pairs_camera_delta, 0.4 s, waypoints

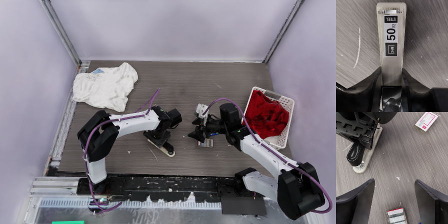R 106 73 901, -86 -4 51, 32 -82 48, 61. L -32 149 967, -16 40 90, 60 -69 41, 24. Camera 948, -1 -50 -86

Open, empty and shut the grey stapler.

R: position x=-88 y=+33 z=+60 rotation rx=+0.0 ry=+0.5 rz=+1.5 grip=-1 | L: position x=-55 y=-52 z=+22 rotation rx=-0.3 ry=-6.9 rz=-11.5 grip=-24
